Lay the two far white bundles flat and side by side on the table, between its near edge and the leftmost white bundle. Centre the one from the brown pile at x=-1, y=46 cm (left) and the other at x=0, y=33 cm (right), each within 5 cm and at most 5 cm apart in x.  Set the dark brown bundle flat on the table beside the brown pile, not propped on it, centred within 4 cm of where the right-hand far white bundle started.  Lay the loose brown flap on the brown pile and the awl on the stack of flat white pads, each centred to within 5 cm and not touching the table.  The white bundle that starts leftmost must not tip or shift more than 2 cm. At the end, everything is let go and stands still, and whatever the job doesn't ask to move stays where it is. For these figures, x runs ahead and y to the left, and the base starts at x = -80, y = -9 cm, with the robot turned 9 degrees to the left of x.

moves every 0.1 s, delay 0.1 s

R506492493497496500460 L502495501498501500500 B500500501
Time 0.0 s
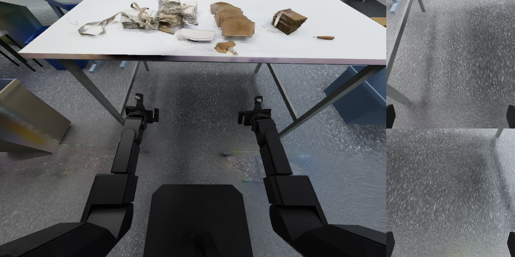C560 R573632351508555583599486500099e582607234 L437627352491551585599515502100e432607234

R511484486494492499460 L509490502497502500500
R525472483496492497460 L513476506498502499500
R527470482496492497476 L515466510497503499500
R523470481495491497491 L518461512498504499500
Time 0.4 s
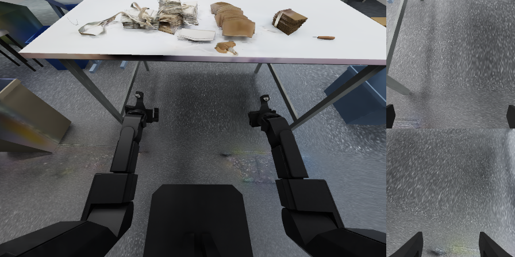C560 R578627346499563578599488511045e590604231 L438625351491559580599515500100e432607236

R521471481495490497500 L519462511497504499500
R522471481495491496500 L519464509496504499500
R522472481495491496500 L519463510497505499500
R521473481495490497500 L519462510497505499500
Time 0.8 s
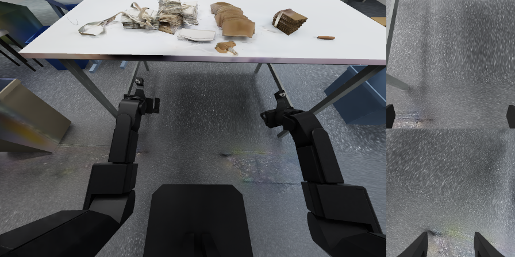C560 R585617338490571570596488526040e603598228 L443613354494566575599514496100e432605244

R523474481495491496500 L518464509496504499500
R524474481495491495500 L519464509496504498500
R521474480494491496500 L519464509497504499500
R522474480494491495500 L520465509497504499500
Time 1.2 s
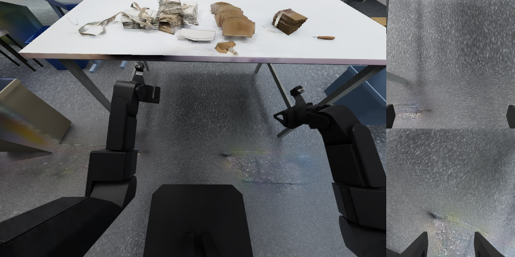C560 R593608329482578561591490540040e616589226 L446602356496574568599512492100e432602254

R522474481495491495500 L522466508496504498500
R522476480494491494500 L522466508495504497500
R521476480494491494500e537452493 L522465508496504498500
R521475481494491495500e539444492 L521466509496504498500
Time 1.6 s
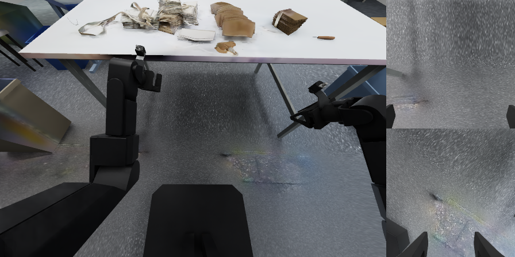C560 R600598322478583550584491553040e628576223 L452590358502580560599507488100e430595266

R523478478493490492500 L512468507495504503500e407412550
R519480479493490494500 L493468507495502510500e428408546
R519480479493491495500e524442492 L508468506495505505500
R524477481494492493500e524432493 L520472505495505502500
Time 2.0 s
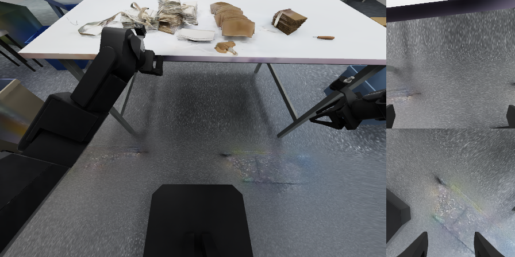C560 R606589314475589539576492565040e640556221 L456577361506585552599502485100e406567283

R526478478492490491500 L514475505494503502500e493440528
R522479480494491494500 L507472507494501502500e494440524
R523480481494493495500e507457493 L501471510495499502500
R524478481494493494500e505459494 L505477507496496502500
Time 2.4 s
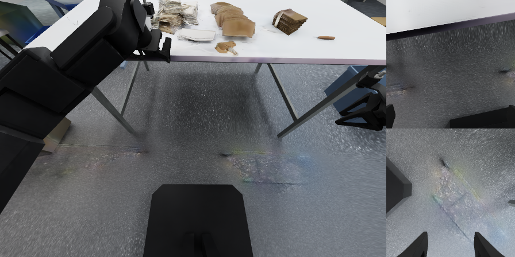C560 R614580305478593528565493576040e646535218 L465565362510589544598499479100e404544294

R526476481493492492500 L506481506497492502500e508455516
R522476483495493494500 L508481505497493502500
R522478484496493494500 L507479507499492503500
R521477484496493495500e500478494 L511482505498491501500
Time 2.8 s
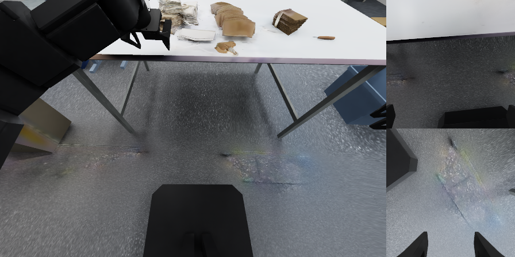C560 R623570296483597516554496584040e647524216 L466557364505591541600498492100e406528299

R522477484496493494500e500463495 L513481504498492502500
R523477482494492492500 L511480505498492502500e520458510
R522489482495492493500 L510479506498492502500
R515482488497494495500e498470498 L506486506500495503500
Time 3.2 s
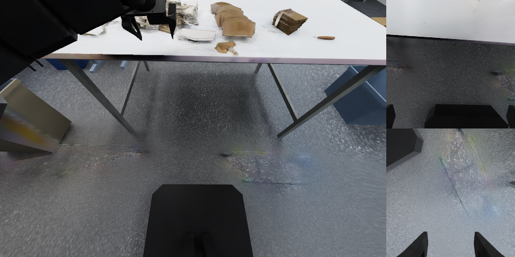C560 R630563289489599508544497590040e647515213 L470549365500593536600498505100e412514303

R514488490497496496500 L507489505500495501500
R509484494499496497500e499480499 L503493501497496501500e510474503
R507482497e499479499 L503489502e507469501
R503480498e499479499 L500484502e504470500
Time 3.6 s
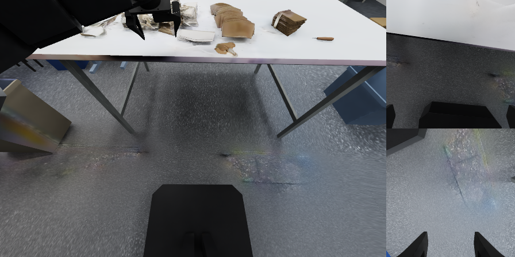C560 R634563285493600504539499592040e647511213 L471551366498594535599498511100e416510305

R503478499e499479498 L501483501e503473500
R510486491498497497500e499480497 L504480502500497501500e510469502
R510487491498497497500e499481497 L504482501499497501500e510470502
R507486495e499482497 L505481503e509472501
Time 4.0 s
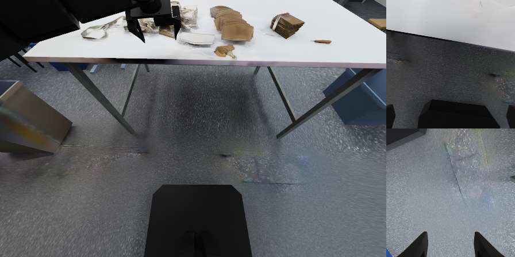C560 R635562281494600503538500593040e645508209 L473550366498594534599498511100e417505307

R504482497e499483497 L502488501e505477501
R504484497e499484497 L500491501
R503486497 L501491501e504482500
R506489495499499498500 L502491501e505481501
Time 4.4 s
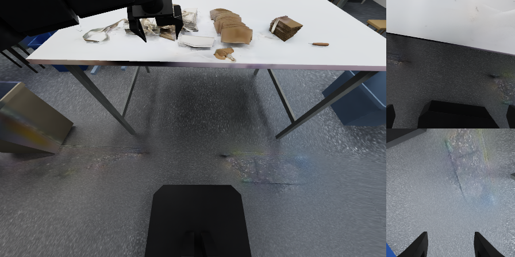C560 R637563281495600502538500593040e646508209 L474552366498594535599498512100e419503306

R505490495 L500491501
R507490494 L502491501500499501500
R508491493499499498500 L503493501
R509492492 L504495501499499501500e508484502
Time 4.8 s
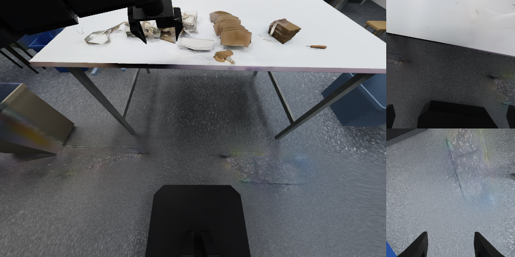C560 R636564282496600502534500594040e646509212 L473553367497594535599498514100e419503306

R509492491499500498500 L504496500e508484502
R509492490499500498500 L501492503501499503500
R509493492 L502492503
R507494493 L502494503
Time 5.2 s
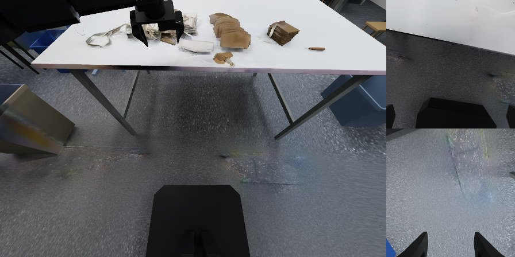C560 R638563280498600501532500595040e646508210 L473554365496594533599498516100e420501305

R506497494 L502496502
R505500494 L501498502
R505501495 L501499502
R505500495 L501499502
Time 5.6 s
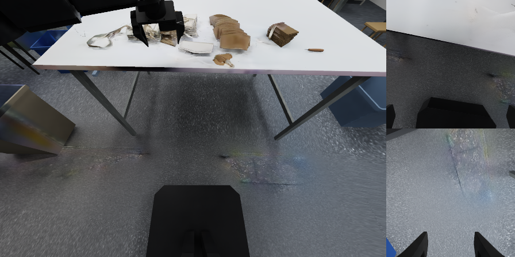C560 R639564280498600501532500595040e646508210 L474555365496594533599499516100e421501305

R505500495 L501500502
R504500496 L502499501
R502500498 L501498501
L500498501
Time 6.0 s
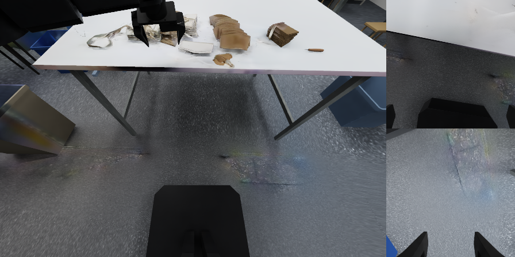C560 R640564279498600501533500594040e646508209 L474555366495594533599500516100e421501305

L500498501
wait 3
B505498502
B509496503
B514493504
B517491505
B518490505
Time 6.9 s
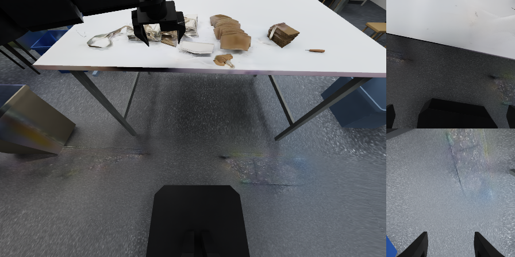C560 R640562279499600501533500594040e646506210 L474553367495594534599500516100e422499306

B518490505
B518490505
B518490505
B518490505
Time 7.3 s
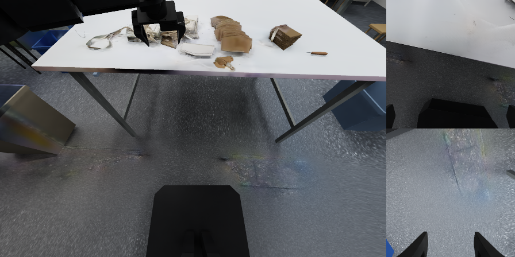C560 R639566281499600501534500594040e645510211 L474557369495594534599500515100e421503309

B518490505
B518490505
B519491505
B519491505
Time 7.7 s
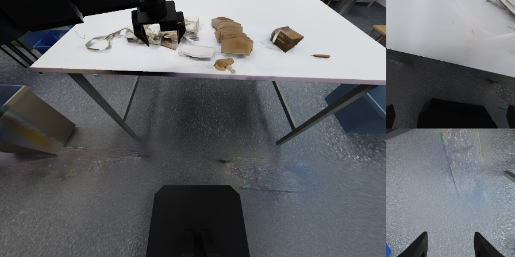C560 R639566280499600501533500594040e646510211 L473557367495594534599500516100e421503307

B519490505
B518490505
B518490504
B518490504
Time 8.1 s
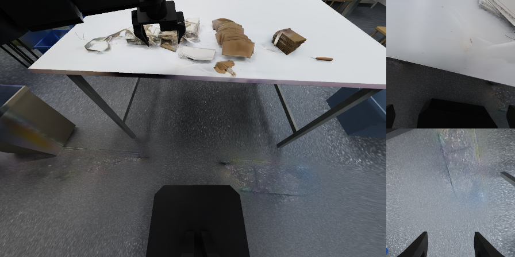C560 R637566278499600501533500594040e643510208 L471556366495594534599500516100e419503305

B518490505
B518490505
B518490505
B518490505
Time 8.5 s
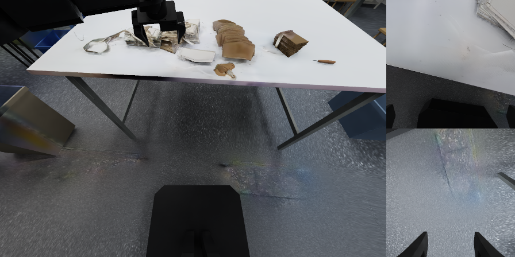C560 R639564279499600501534500594040e645508210 L474555368495594534599500515100e421501308

B518490505
B518490505
B518490505
B518490505
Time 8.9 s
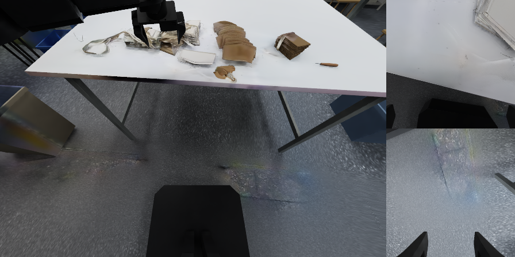C560 R640565282499600501533500594040e646509213 L474556369495594534599500516100e422502308

B518490505
B518490505
B518490505
B518490505
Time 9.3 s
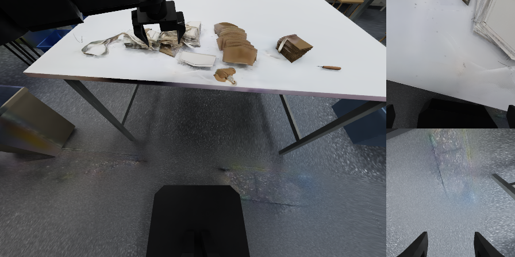C560 R640563279499600501534500594040e646507210 L475554368495594534599500515100e422500308

B518490505
B519490505
B519490505
B519491505
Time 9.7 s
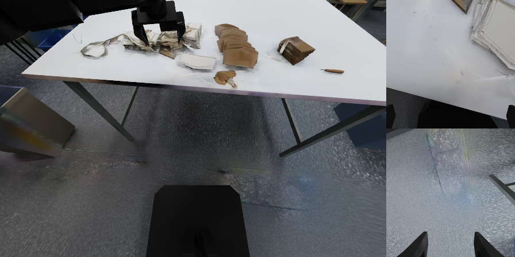C560 R640568276499600501533500594040e646513207 L474559364495594534599500516100e422506303

B518490504
B518490504
B518490505
B518490505
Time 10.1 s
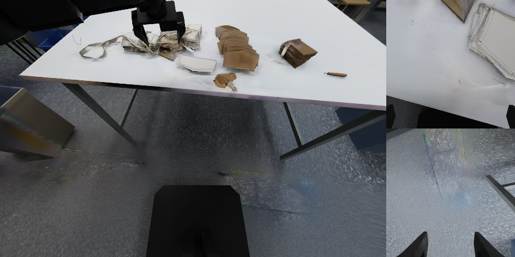C560 R641564280499600501533500594040e647508210 L475555366495594534599500516100e422501306

B518490505
B518490505
B518490505
B518490505
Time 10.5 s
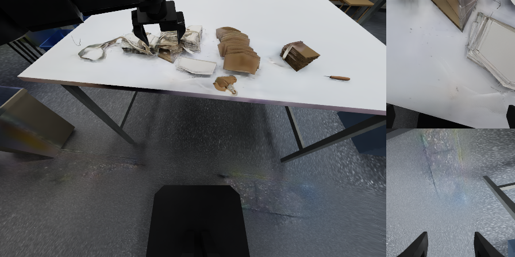C560 R640564281499600501533500594040e647508211 L475555369495594534599500516100e422501308

B518490505
B518490505
B518490505
B518490505
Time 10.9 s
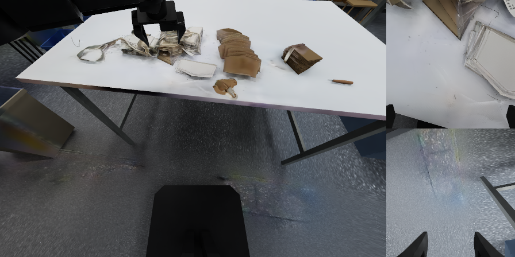C559 R639567278499600501535500594040e644511208 L475558368496594534599500514100e422504309

B518490505
B518490505
B518490505
B518490505
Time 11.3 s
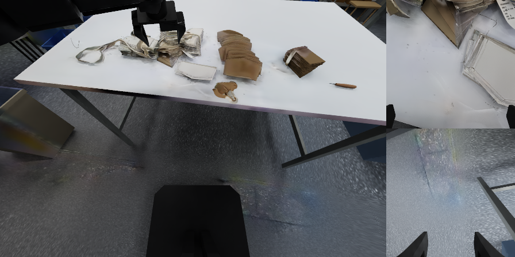C560 R638565279499600501533500594040e644509209 L473556367495594534599500516100e420502307

B518490504
B518490504
B518491505
B518491505
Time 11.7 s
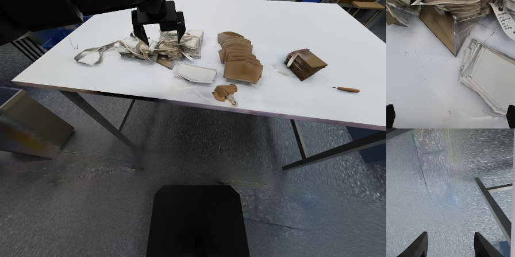C560 R642564276499600501534500594040e647508206 L477555365495594534599500515100e424501306

B518490505
B518490505
B518490505
B518490505
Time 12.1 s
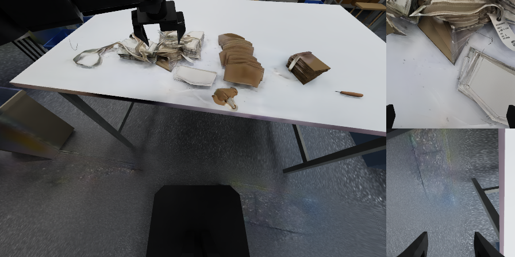C560 R640564279499600501534500594040e645508210 L475555369495594534599500515100e422502309

B518490505
B518490505
B518490505
B518490505
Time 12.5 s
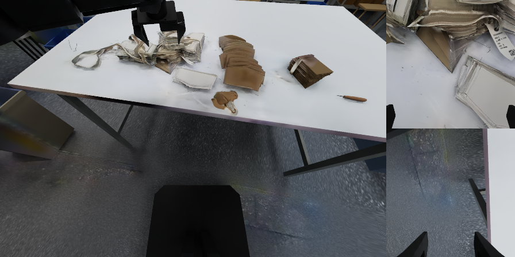C560 R638566275499600501534500594040e644510205 L472557363495594534599500515100e420503302

B518490505
B518490505
B518490505
B518490505
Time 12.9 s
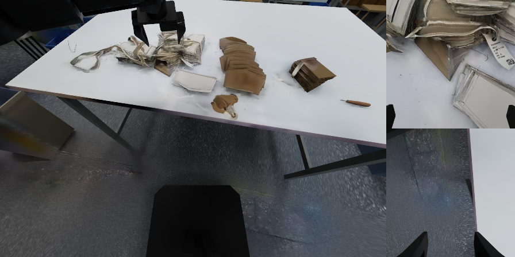C560 R639564277499600501534500594040e645508207 L474555365495594534599500515100e421501305

B518490505
B518490505
B518490505
B518490505
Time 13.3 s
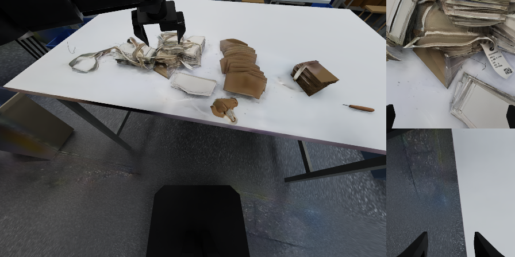C560 R641568281499600501534500594040e647512211 L476559369495594534599500516100e423505308

B518490504
B518490505
B518490505
B518490505
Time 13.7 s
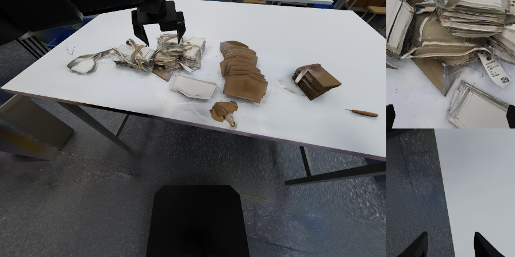C560 R639563281499600501532500595040e646507212 L472554367494594534599500517100e420500306

B518490505
B518490505
B518490505
B518490505
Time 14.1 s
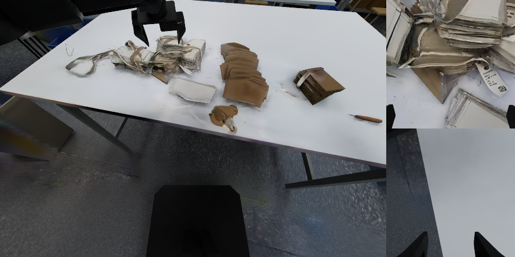C560 R639562277499600501533500594040e645506208 L473553365495594534599500516100e421499305

B518490505
B518490505
B518490505
B518490505
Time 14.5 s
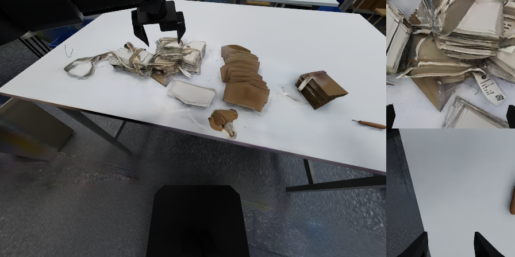C560 R640566281499600501533500594040e646510211 L474557368495594534599500516100e422503308

B518490504
B518490504
B518490505
B518490505
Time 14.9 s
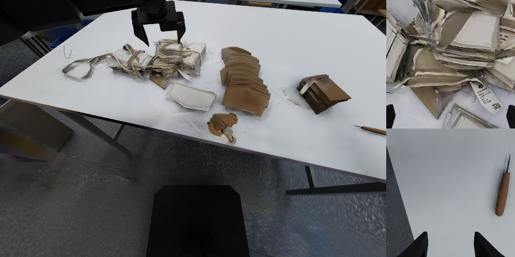C560 R638565280499600501534500594040e644509211 L473555369495594534599500515100e420502309

B518490505
B518490505
B518490505
B518490505
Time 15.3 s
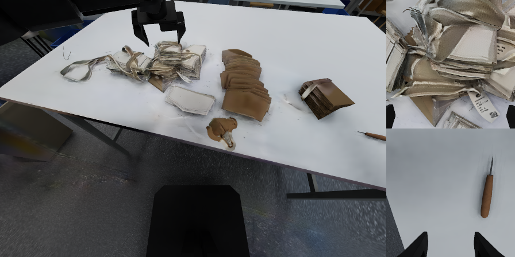C560 R639563282499600501535500594040e644508212 L474554372495594534599500514100e421501312

B518490505
B518490505
B518490505
B513492503
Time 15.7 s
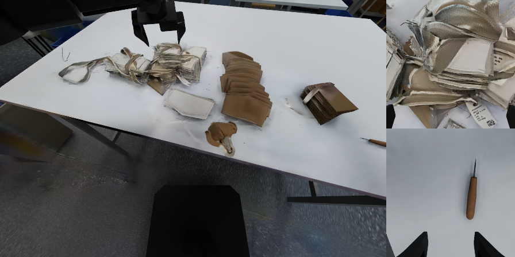C561 R637571279499600501533500594040e643515209 L471562366495594534599500516100e419508306

B509494502
B504496501
hold
hold
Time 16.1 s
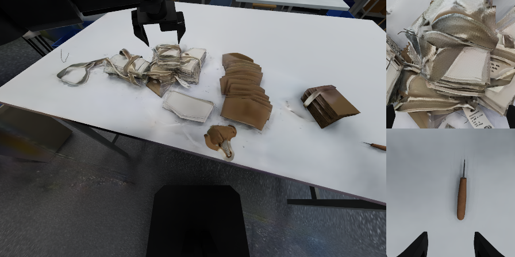C560 R640564280499600501534500594040e645508210 L474555368495594534599500515100e422501308

hold
R504511502 L501508506
R508522504500501500500 L501517512500499499500
R509526506 L502526515
R510526509501502500500 L502534513498498500500
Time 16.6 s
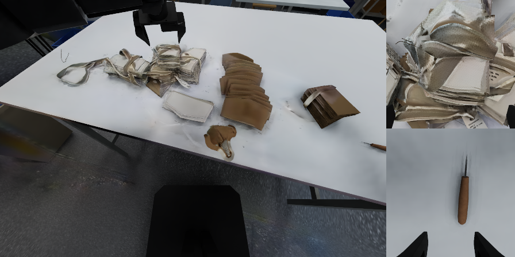C560 R642571279500600500535500594040e646509211 L474557371495593535599500515100e423503309

R508526509 L502530509
R507526508500502500500e502509512 L501527504
R503523507e502508510 L500526500
R501520507 L500525499
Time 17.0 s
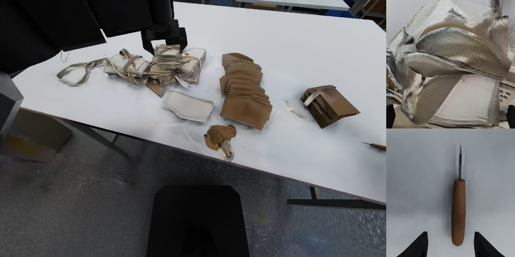C560 R645583281500600500537500593040e646511214 L475568375493593535599501517100e425510311

R500516503 L501521499
R500511503 L502517499
R499507504 L502510499
R500506503 L502506499
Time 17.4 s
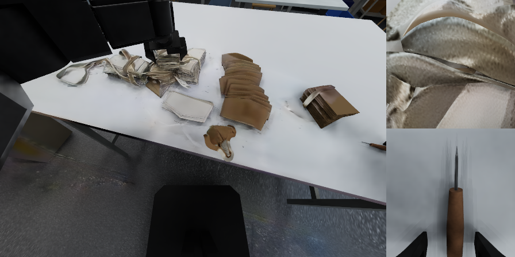C560 R646588281499600501536500593041e647512215 L474574375493594535599501517100e425515311

R501506502 L502504499
R501506501 L501505499
R502506500499501499460 L501505499499500499460
R502506499499501499460 L501505499499500499460 B501499505
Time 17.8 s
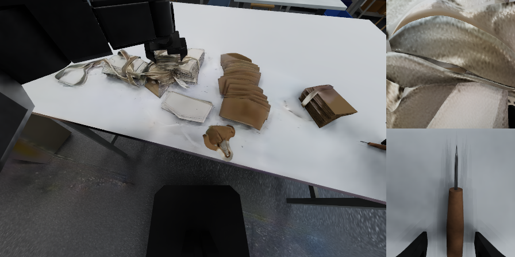C560 R645588282499600501535500594034e647512216 L475575375494594535599500517092e425515311

R502504501501502500474 L501505499499500499460 B501499506
R500500500500500500488 L500500500500500500460 B500500500
R500500500500500500488 L500500500500500500460 B500500500
R499501504502501501488 L499500500500500500460
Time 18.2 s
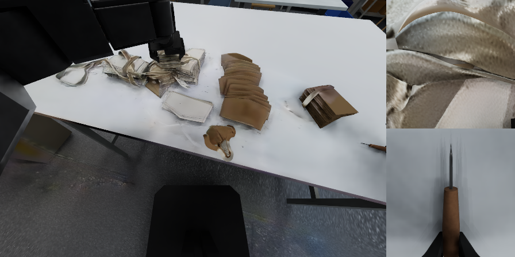C560 R646588278499600500536500593013e647512212 L477574373495594535599500515078e427516309

R501500502 L497500500
L497500500
L497500500
R500488501 L497490500
R500476501 L498481500
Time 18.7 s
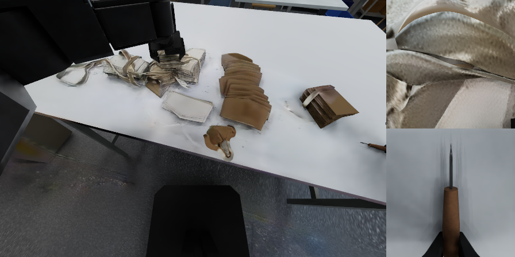C560 R645587278499600500536500593013e647512212 L477574373495594535599500515078e427515310

R501463503 L500467500
R503459500 L499455504
R505467500 L501457504
R505475499 L501468502
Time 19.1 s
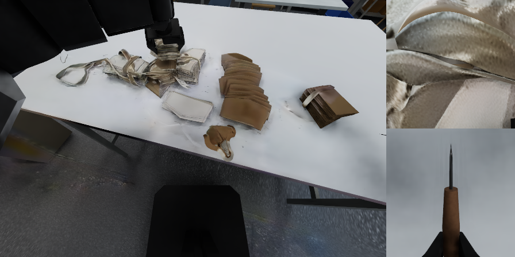C560 R644573278499600500535500594013e646511210 L477564373495594534599499516078e427509309

R503487498 L500484499
R504496499 L500491500
R504500498 L501493499
R504500498 L501493499
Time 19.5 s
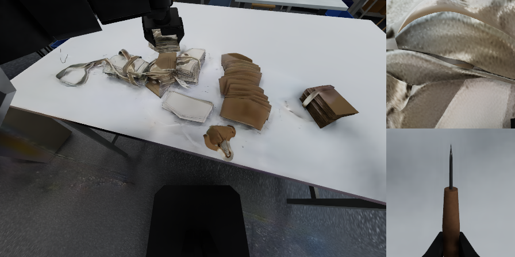C560 R645568279499600501535500594013e646510209 L477560373495594534599499516078e427505309

R503500498 L501493499
R503500498 L501493499
R502500498 L501494500
R502500499 L500496500
hold
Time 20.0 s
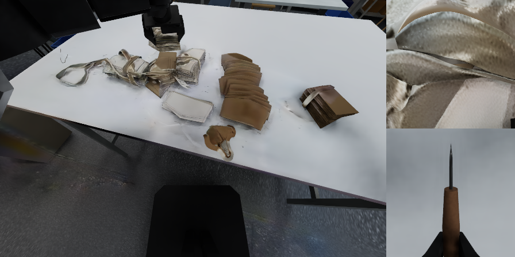C560 R645568278499600501536500593013e646510209 L478558373496594535599499515078e427504309

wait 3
Re500501500
R498501501e500501500
R495501502501500501490e500502500
R493501503501500502490e500503501
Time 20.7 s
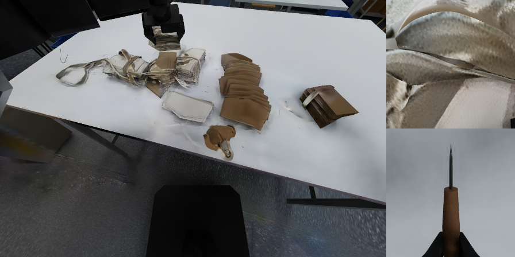C560 R645568278499600501536500593013e646510209 L478558373496594535599499515078e427504308

R491502504e501504502
R488503506501500502490e501505502
R483502507501499503490e501505503
R482501508501499503490e501506504
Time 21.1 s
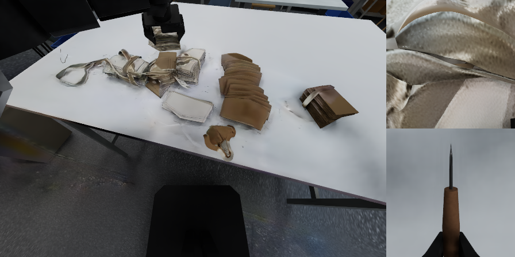C560 R643569280497600502539499592013e646512209 L478558373496594535599499515078e427504308

R480502509502498503490e501506505
R478501510502498504490e501505506
R478501510501498503490e501505507
R476500511501498503490e501505509
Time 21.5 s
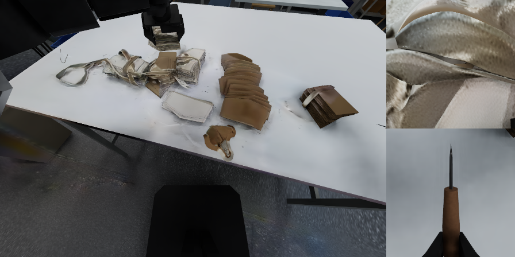C560 R637571283493600504539499592013e647514211 L478558373496594535599499515078e427504308

R474498512502497503490e501504509
R473497511501497503490e501503510
R473496511501497502490e501502511
R473495511502497502490e501500511
